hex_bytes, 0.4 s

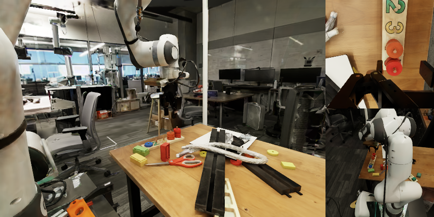R 30 189 731, -1 100 -1, -57 0 82, 56. Camera 319, -1 21 98, 100 3 0

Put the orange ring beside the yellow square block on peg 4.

7FD801805800800800540
